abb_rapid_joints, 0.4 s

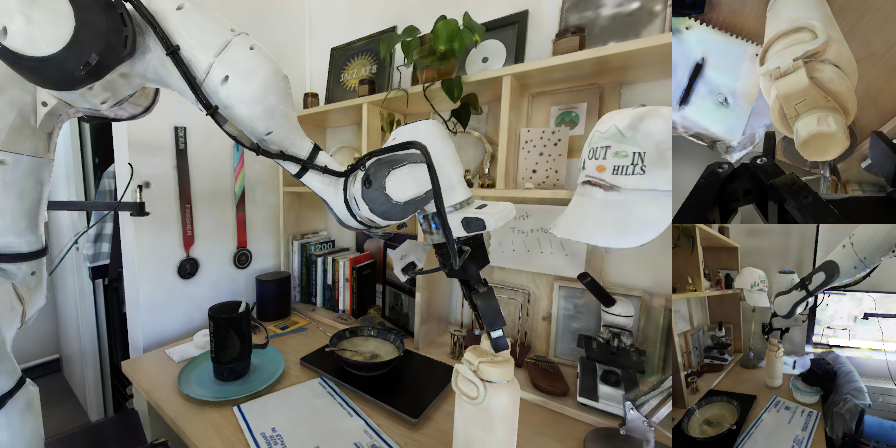R joints -17 12 -13 -113 -11 145 28, 587 -350 265, 23 -29 -93, 77 64 -1, 70. Camera 88 -553 497, 65 75 -12, 76 -66 0
MoveAbsJ [-16.8,12.0,-12.8,-113.0,-11.1,145.4,28.1], vmax, fine, tool0;
g_MoveTo 70.2;

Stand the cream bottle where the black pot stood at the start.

MoveAbsJ [-15.5,4.2,-12.4,-113.5,-12.6,138.3,29.0], vmax, fine, tool0;
g_MoveTo 70.0;
